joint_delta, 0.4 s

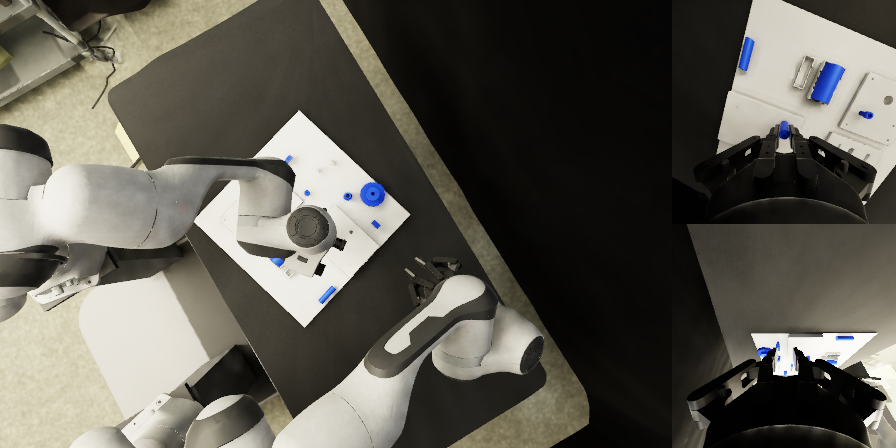R joints -5 45 -3 -79 36 104 7, 676 -209 129, -17 57 -81, -96 -27 1, 25. L joints -10 29 -17 -118 12 147 64, 530 -33 64, 2 -4 -100, -58 82 -4, 15. Camera 546 -74 1176, 3 4 -100, 85 -52 0

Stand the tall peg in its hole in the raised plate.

L484519510529514466485485
